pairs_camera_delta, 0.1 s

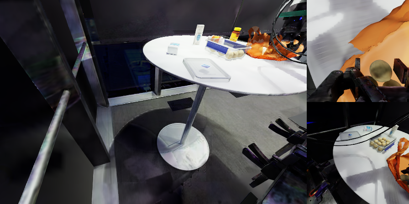R 691 -268 669, -17 93 33, -67 -35 65, 57. Camera 226, 4 -77 -64

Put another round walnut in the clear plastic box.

position x=+1 y=+0 z=+7 rotation rx=+1.2 ry=-0.9 rz=-1.2
